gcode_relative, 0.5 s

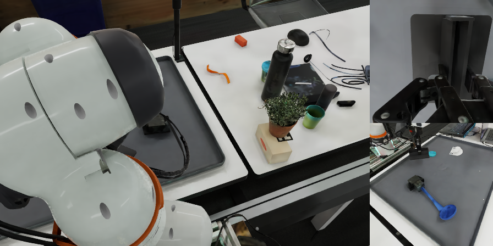R 361 42 93, -1 2 -100, -70 71 2, 28. Camera -207 -11 869, 60 -22 -77, -34 -94 0

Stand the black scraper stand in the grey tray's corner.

G91 G1 X-3.0 Y-73.9 Z3.4 A0.1 B0.1 C-12.5 S0.0
